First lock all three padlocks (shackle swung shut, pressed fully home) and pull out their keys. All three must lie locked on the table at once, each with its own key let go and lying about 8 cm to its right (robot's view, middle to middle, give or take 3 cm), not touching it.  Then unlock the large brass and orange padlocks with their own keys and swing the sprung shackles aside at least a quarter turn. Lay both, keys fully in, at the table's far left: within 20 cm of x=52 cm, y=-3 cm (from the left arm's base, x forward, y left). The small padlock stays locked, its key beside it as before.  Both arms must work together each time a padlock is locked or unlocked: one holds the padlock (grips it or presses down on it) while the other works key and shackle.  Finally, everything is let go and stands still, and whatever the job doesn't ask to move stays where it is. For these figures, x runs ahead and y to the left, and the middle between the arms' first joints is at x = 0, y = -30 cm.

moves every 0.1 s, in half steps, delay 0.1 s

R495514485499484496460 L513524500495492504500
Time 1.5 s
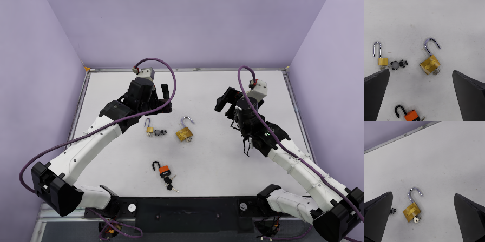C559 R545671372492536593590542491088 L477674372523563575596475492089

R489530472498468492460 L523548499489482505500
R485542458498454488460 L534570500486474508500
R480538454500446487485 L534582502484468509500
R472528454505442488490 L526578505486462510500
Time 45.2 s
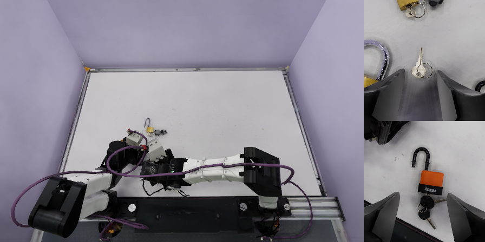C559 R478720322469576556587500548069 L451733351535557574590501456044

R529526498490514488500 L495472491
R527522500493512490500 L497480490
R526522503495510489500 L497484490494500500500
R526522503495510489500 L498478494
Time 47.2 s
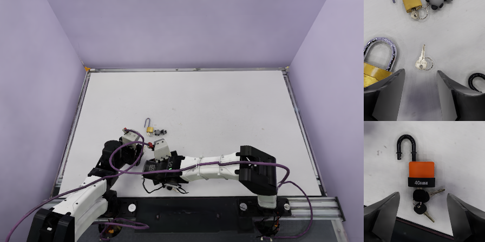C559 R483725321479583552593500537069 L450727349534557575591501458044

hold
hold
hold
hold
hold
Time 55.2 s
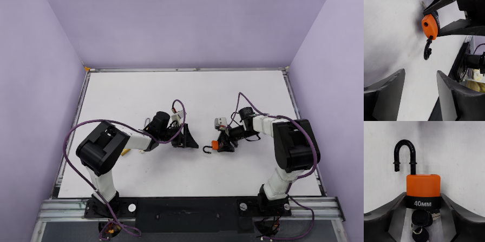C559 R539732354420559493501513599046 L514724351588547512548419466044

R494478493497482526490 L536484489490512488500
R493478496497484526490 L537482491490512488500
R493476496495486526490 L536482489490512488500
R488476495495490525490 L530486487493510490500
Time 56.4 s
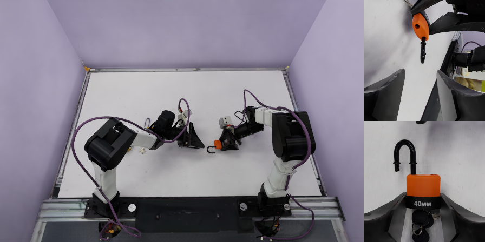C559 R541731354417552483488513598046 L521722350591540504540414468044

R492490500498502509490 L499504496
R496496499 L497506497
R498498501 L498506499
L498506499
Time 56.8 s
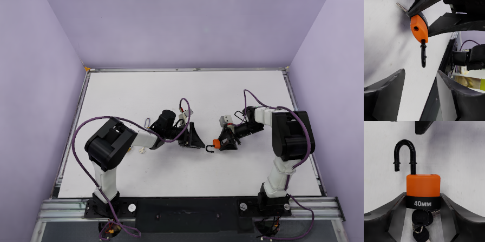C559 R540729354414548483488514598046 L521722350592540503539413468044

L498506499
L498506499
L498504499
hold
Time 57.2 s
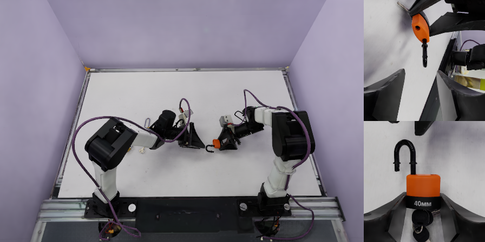C559 R539729354414548483488514598046 L521722350591540503539413469044

hold
hold
hold
R501502498
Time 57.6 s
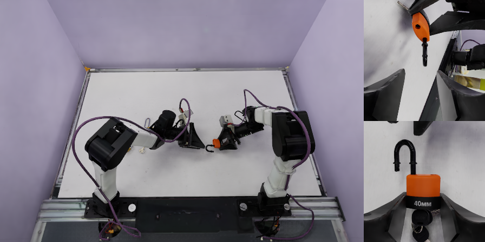C559 R539729354414548483488513598046 L521722350591541503539413469044

R503502497
R503502495
R503502495
hold
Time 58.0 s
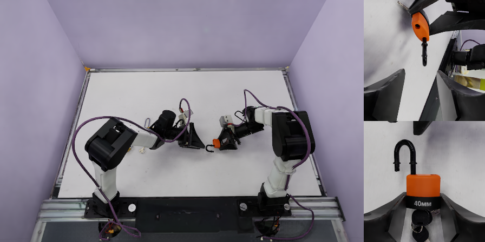C559 R540729354414548483488513598046 L521722350591541503539413469044

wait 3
L511500503
L522498504500496500500
L522498504
L528498508
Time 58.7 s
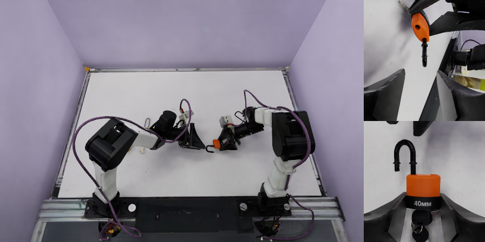C559 R540730354414548483488513598046 L522723349591541502540414470044

L527496515503496497500
L531494520505496496500
L526490517507498496500
L525488515508500493500
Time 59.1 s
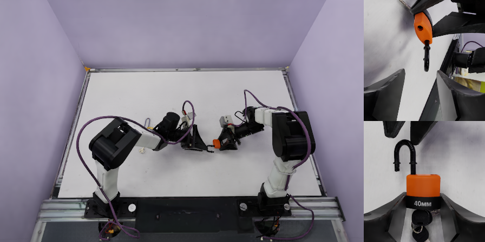C559 R540729354414548483488513598046 L525725348590543502542414472044

L525488513508500493500
L527492513507500494500
L526494511507502494500
L522488512507500494500
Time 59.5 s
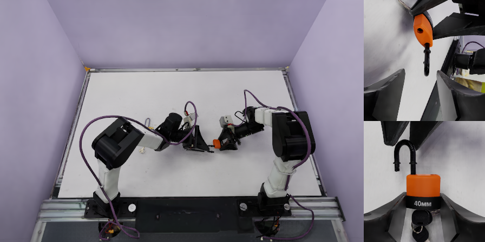C559 R540730354414548483488513598046 L527726348590543501542414472044

L517484516508500493500
L515480516508500493500
L515480516508500493500
L513480517508500493500
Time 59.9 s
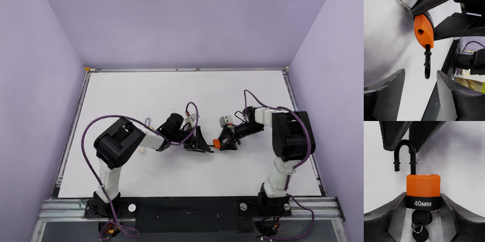C559 R540730354414548483488513598046 L527727348590543501542414472044

L513484515507500494500
L510486512507500496500
L507492508505500496500
L503496503
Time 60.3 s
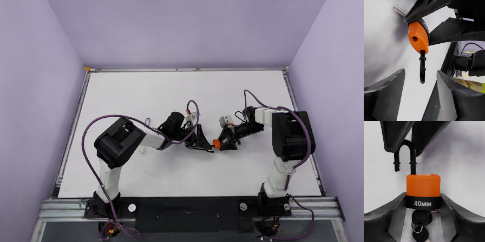C559 R540730354414548483488513598046 L529725349591541502540413469044

hold
hold
hold
hold
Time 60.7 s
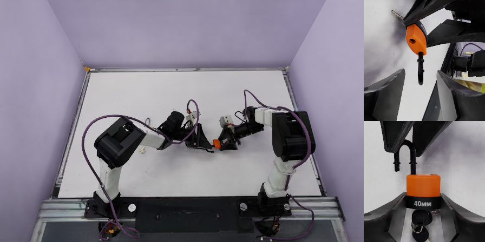C559 R540730354414548483488513598046 L529724350591540502539413468044

L499502498500500500460
L499502498500500500460
L500502500500500500468
L499502498498500501495
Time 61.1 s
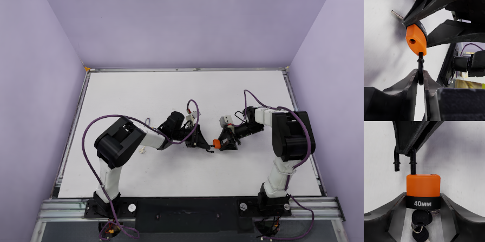C559 R540730354414548483488513598046 L529724350591540502539414468007

L499502498498500501495
L498500499498500501495
L498500499534514502495
L499500498568528505495
L498500499600540506495
L498498499617546509495
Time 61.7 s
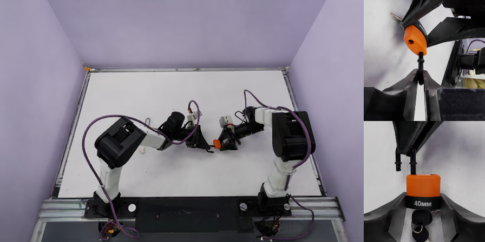C559 R540730354415549483488513598046 L530725350592540503537419454007

R496496501 L496496499626548510495
R494494502 L493494498629550512495
R494494502 L491494498631552511495
R494494502 L491494497633552510495
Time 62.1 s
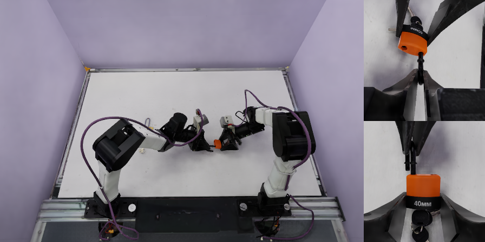C559 R541730354415550484489513598046 L530725351591541505523458412007

R494494502 L491494497632552508495
R494496502 L491494497632554508495
R495496504 L491494497632554508495
R495496504 L493494496632554508495
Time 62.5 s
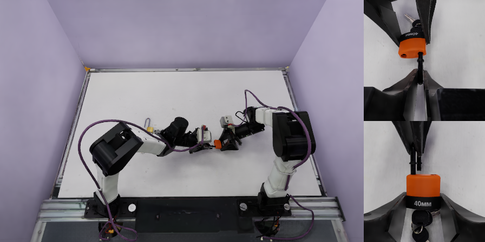C559 R541730353415550483489514598046 L531724352591541507500517401007

R495496504 L492494494633554510495
R495496504 L492494494633554510495
R495496504 L492494494631554511495
R495496504 L491494492631554511495
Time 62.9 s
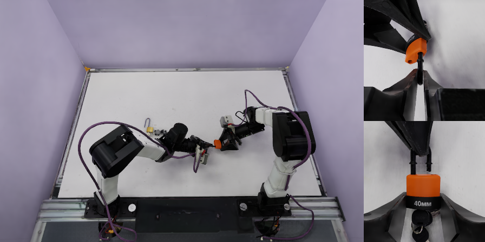C559 R541730353415550483489514598046 L531722351591539510477569432007

R497496503 L491496492594542507495
R497498503 L493498492560528505495
L495500491530516503495
L497502490515510502495
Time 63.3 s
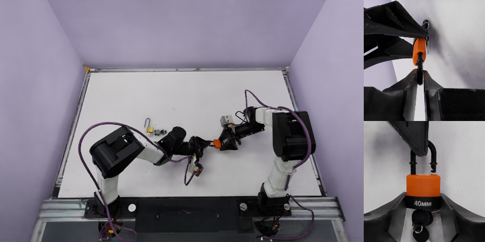C559 R540729354414548484489514598046 L531721351592539510465590472007

L497504490509508502495
L497504490504506501495
L497504490
L497504490
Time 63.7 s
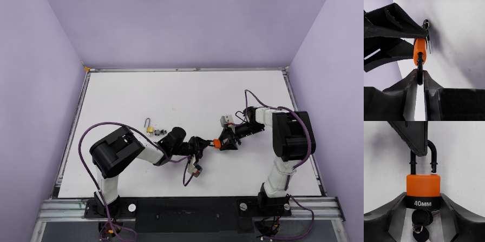C559 R540729354414548484489514598046 L531721351592539511464591479007

L497504490
R502502501 L497504490
R503502503 L498504492
R503502503 L500504492
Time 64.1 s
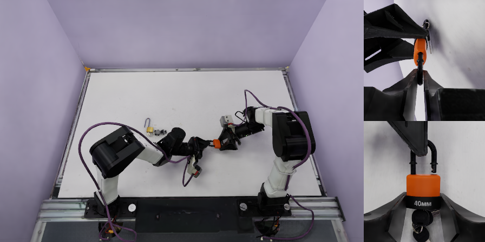C559 R540729354414548484489514598046 L531721351592538511464591480007

R503502503 L500504492
R503502503 L500504492
R503502503 L500504492
R503502503 L500504494
R503502503 L500504494
R503502503 L500504494
R503502503 L500504494
R503502503 L498504494
R503502503 L498504494
R503502503 L498504494
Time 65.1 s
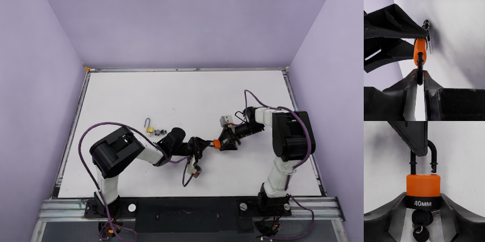C559 R540729353414548483489514598046 L531721350592538510465591479007

R503502503 L499504496
R501502504 L499504496
R502502506 L499504496
R496498501 L504504499
R489496497500500500490 L510504499498500501495
R484494496 L515506500496498499495
R480490496 L519508501
R478488496 L523508501
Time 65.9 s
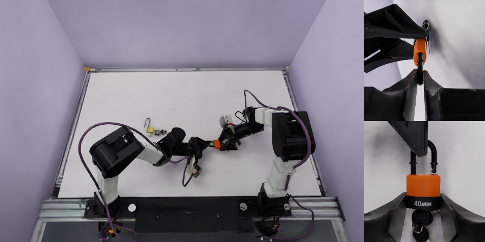C559 R540730353414548483488514598046 L531721350592538510465591477007

R474484497 L528506502
R474482495 L530502503506502498495
R474480495498504507490 L530500502510504499495
R471476494497504509490 L532498501515506500495
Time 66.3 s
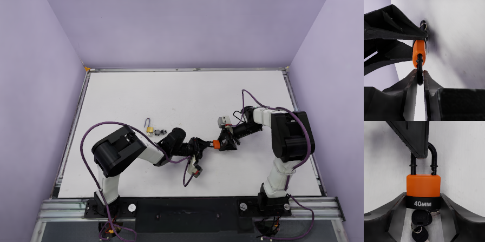C559 R540731353417552482488514598046 L531723350592539510464590475007

R469474493495504512490 L532498501518506499495
R466472491496504514490 L534498500523508499495
R464472492494504514490 L534498500523508499495
R462470491494504516490 L535496500525508499495
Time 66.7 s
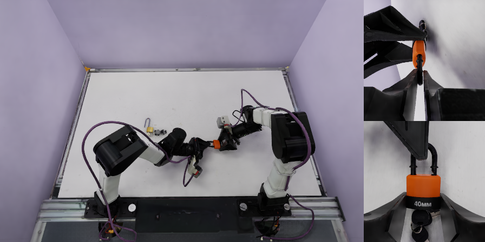C559 R540731354418555483488514598046 L531723351592539510464591479007

R460468491495504518490 L535496500525510499495
R457466490495504518490 L537496497525510499495
R457464490496502520490 L539496497525510499495
R455464488496502520490 L539494497525510499495
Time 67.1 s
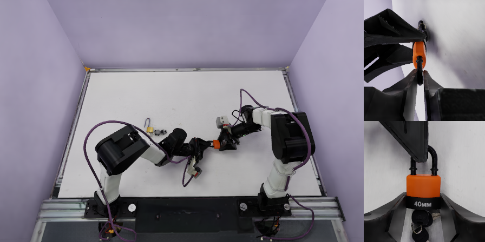C559 R539731354419556483489514598046 L532724351592539509463592486007

R459466487494502521490 L537496497527510500495
R455464488494502523490 L539496497518506499495
R450462486494502523490 L543496496510502499495
R447460484492502523490 L544496493503500497495
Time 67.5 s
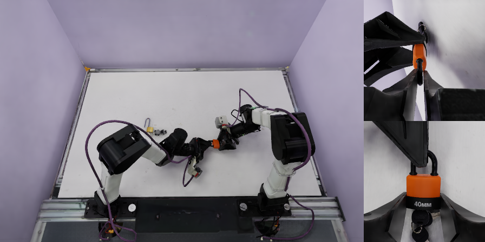C559 R539732354420557484489513599046 L533724351592539510462592489007

R445458483492502523490 L544496493497498497495
R445456483491502526490 L544494493493496496495
R445454483492502528490 L543492491489496497495
R444454481490502530490 L543490491495498497495
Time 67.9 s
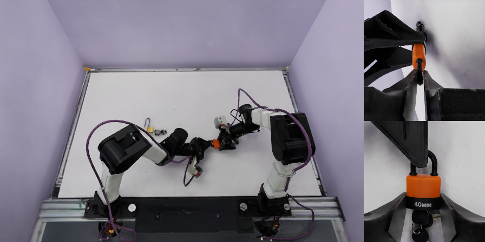C559 R540732355421560485490513599046 L533725352592539510463592485007

R444452481493500531490 L543490491501500498495
R456456484495500531490 L531484491
R464460486495498533490 L520480490505502496495
R471462486495498533490 L514478490507502496495
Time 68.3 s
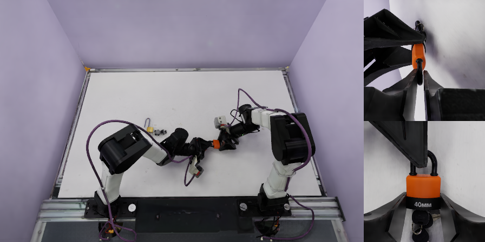C559 R540732354422560484491514599046 L533725352591539510463591482007

R477464486495500533490 L507476489507502496495
R480468487495500531490 L502474491507502496495
R484472490494500529490 L494476493506500498495
R485476492495500526490 L494480495
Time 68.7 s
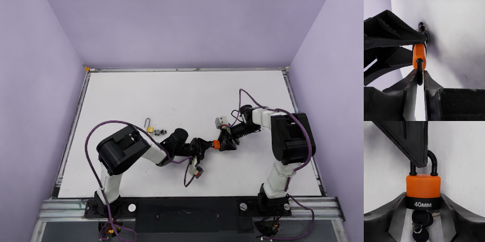C559 R540731353420557483489514598046 L533724351592539509463591483007

R492482494494502523490 L491482498
R499490498495502518490 L488486502
R502494499494504516490 L487490504
R502496501495504512490 L489492505
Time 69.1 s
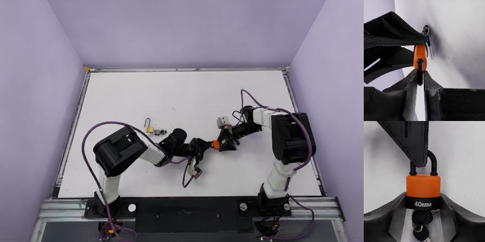C559 R539729352416552482487513598046 L532722349592537508464592484007

R505500503496504507490 L490494507
R505502503495504506490 L492496507
R506502505495506506490 L492498509505496503495
R506502505495506504490 L492498507
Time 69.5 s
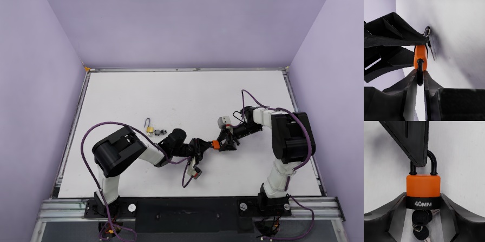C559 R538729352415550481486513598046 L532721349593537508464592484007

R506502505495506504490 L492498509505496503495
R505502503496506501490 L492498509505496503495
R505502503496506501490 L492498509
R506502505496506501490 L494498508
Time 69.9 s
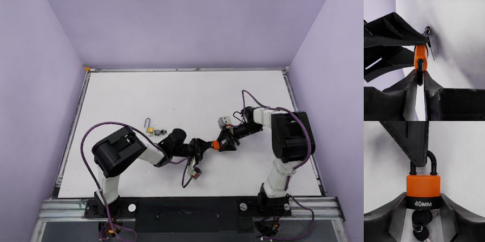C559 R538729352415548481486513598046 L532721349593537507464592484007

R506502505496506501490 L493498506
R506502505496506501490 L495500504505498503525
R506502505496506501490 L492502502503500503525
R505502503496504501490 L474496497503502503522
R497502489492500500490 L461478508507498502500
R492502479489498499490 L448458522514492498500
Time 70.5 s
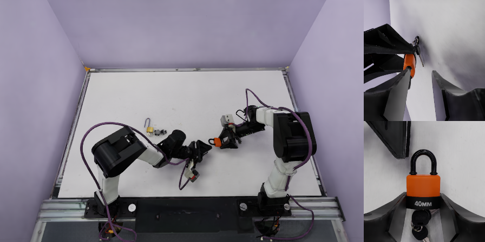C559 R541729356414549486489509599046 L530724344591540500460590481031

R491502478489498499490 L444438544519484492500
R492500479489498499490 L463442544522476496470
R494502481490498501490 L479456535521470502470
R497502484492500500490 L493466525519466507480
